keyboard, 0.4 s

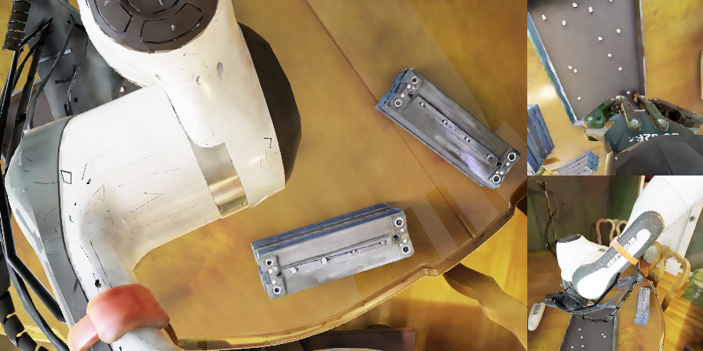R -9 655 66, 0 100 0, -28 0 96, 22. Camera 681, 15 98 -9, 99 -15 0

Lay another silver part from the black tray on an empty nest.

> f1
